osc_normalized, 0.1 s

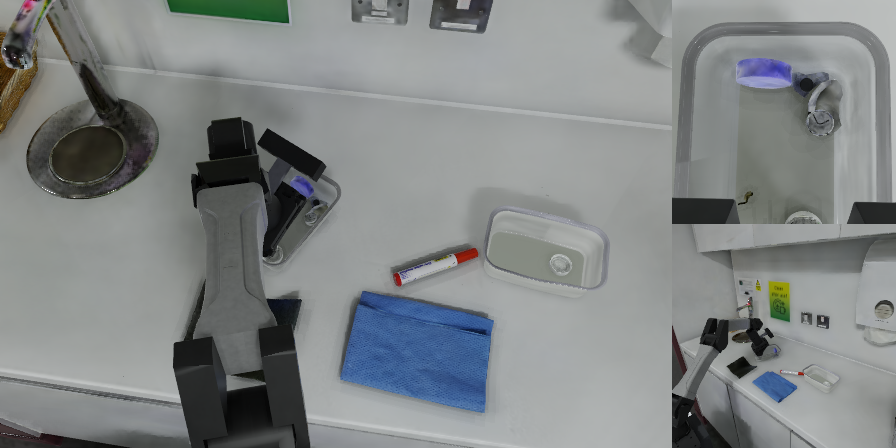R 508 191 20, 40 -12 -91, -39 -92 -5, 21. Camera 152 6 750, 49 11 -86, 21 -98 0

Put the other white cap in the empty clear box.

[0.007, 0.005, 0.011, 0.003, -0.004, -0.014, 1.00]
